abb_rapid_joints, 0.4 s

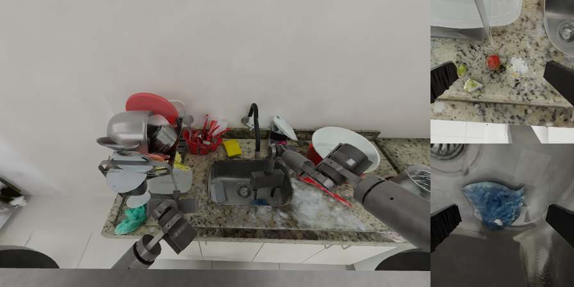R joints 156 -87 -137 12 47 76 -4, 556 -267 -124, -30 0 -95, 18 -98 -6, 95. L joints 83 114 -52 -93 42 102 -47, 398 149 108, 45 2 -89, 5 -100 0, 96. Torso joints 230. Base. Camera 62 1 849, 68 0 -74, 1 -100 0
T_ROB_R: MoveAbsJ [156.3,-87.3,-136.5,12.4,46.8,76.2,-3.8], vmax, fine, tool0;
T_ROB_R: g_MoveTo 95.3;
T_ROB_L: MoveAbsJ [82.6,114.1,-51.6,-92.7,41.8,101.7,-46.9], vmax, fine, tool0;
T_ROB_L: g_MoveTo 96.0;
Set_torso [229.9];
Set_base [0.0,0.0,0.0];

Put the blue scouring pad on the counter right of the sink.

T_ROB_R: MoveAbsJ [155.6,-85.2,-120.2,10.4,30.0,75.6,-2.6], vmax, fine, tool0;
T_ROB_R: g_MoveTo 96.0;
T_ROB_L: MoveAbsJ [82.3,114.3,-51.5,-93.0,42.0,102.4,-46.5], vmax, fine, tool0;
T_ROB_L: g_MoveTo 94.9;
Set_torso [226.8];
